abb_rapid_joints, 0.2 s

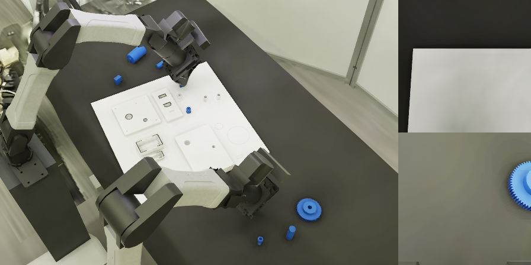R joints -2 100 52 -5 0 0, 387 -260 16, 61 -2 -79, -3 -100 1, 17. L joints -8 125 96 -31 2 4, 496 178 35, 50 -11 -86, -22 -98 0, 27. Camera -62 -598 1098, 37 45 -81, 78 -63 0
T_ROB_R: MoveAbsJ [-1.5,99.6,52.3,-5.4,0.4,0.2], vmax, fine, tool0;
T_ROB_R: g_MoveTo 17.3;
T_ROB_L: MoveAbsJ [-8.0,124.7,96.0,-30.5,2.5,4.4], vmax, fine, tool0;
T_ROB_L: g_MoveTo 27.5;

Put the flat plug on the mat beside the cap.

T_ROB_R: MoveAbsJ [-1.6,99.6,52.3,-5.3,0.4,0.1], vmax, fine, tool0;
T_ROB_R: g_MoveTo 0.0;
T_ROB_L: MoveAbsJ [-7.8,124.4,95.5,-29.9,3.0,4.7], vmax, fine, tool0;
T_ROB_L: g_MoveTo 0.0;
